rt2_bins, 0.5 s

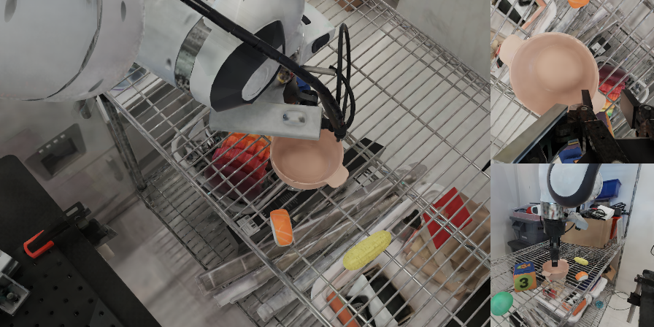R 649 40 115, 5 -5 -100, -65 76 -7, 36. Camera 342 -249 852, 29 33 -90, 75 -66 0

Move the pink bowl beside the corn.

0 128 128 128 127 129 127 150
